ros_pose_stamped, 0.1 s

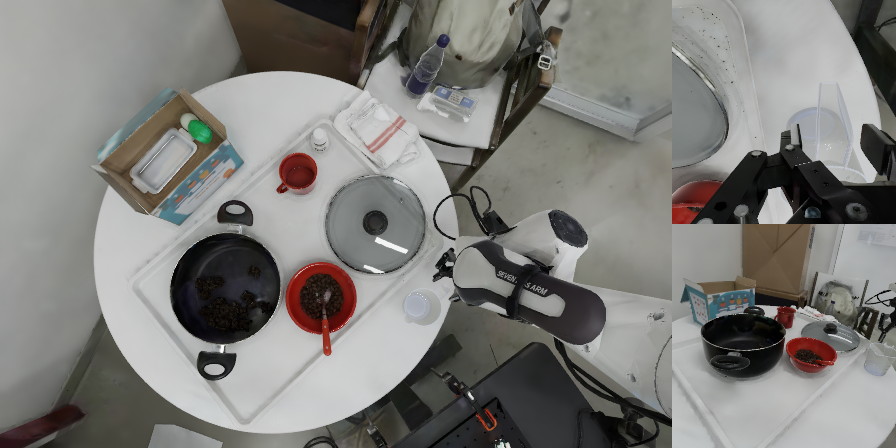R 391 -214 78, -3 38 -92, -100 -8 -1, 52. Camera 508 5 981, 15 -10 -98, -56 -83 0
pose: {position: {x: 0.3913, y: -0.2140, z: 0.0775}, orientation: {x: -0.721, y: 0.664, z: 0.142, w: 0.135}}
gripper: {position: 0.0516}

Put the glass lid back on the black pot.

pose: {position: {x: 0.4021, y: -0.2232, z: 0.1301}, orientation: {x: -0.683, y: 0.706, z: 0.134, w: 0.133}}
gripper: {position: 0.0755}
